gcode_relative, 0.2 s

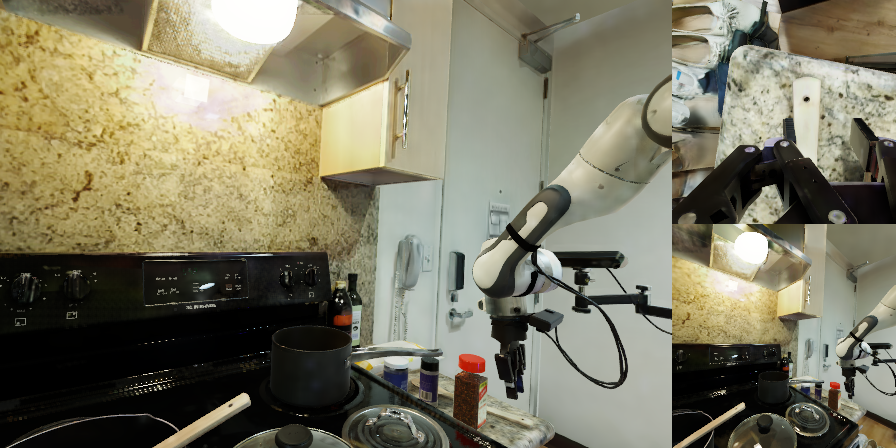R 333 -375 69, -15 5 -99, 26 97 1, 45. Camera 344 513 418, 47 -88 1, -88 -47 5

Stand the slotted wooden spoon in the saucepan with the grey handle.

G91 G1 X-1.5 Y0.7 Z-12.2 A0.0 B0.0 C0.0 S45.0
